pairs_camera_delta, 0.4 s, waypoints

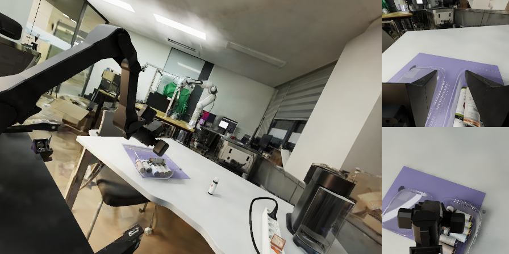R -156 90 735, 31 45 84, 76 42 -50, 44. Camera 305, 39 -92 -9

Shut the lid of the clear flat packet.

position x=-143 y=-50 z=-54 rotation rx=-1.7 ry=-5.1 rz=-0.4 grip=+1
